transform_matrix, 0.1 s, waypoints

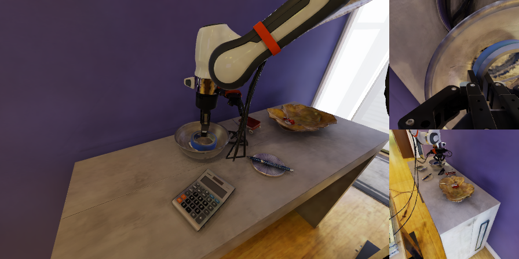R 630 443 56, 5 3 -100, -84 54 -3, 12. Camera 221 715 382, 74 -41 -53, -50 -86 -2
matrix: -0.540 -0.840 0.053 0.630 -0.840 0.542 0.032 0.443 -0.056 -0.027 -0.998 0.056; gripper: 0.012

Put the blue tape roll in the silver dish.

matrix: -0.559 -0.828 0.045 0.630 -0.827 0.561 0.037 0.449 -0.056 -0.017 -0.998 0.042; gripper: 0.000
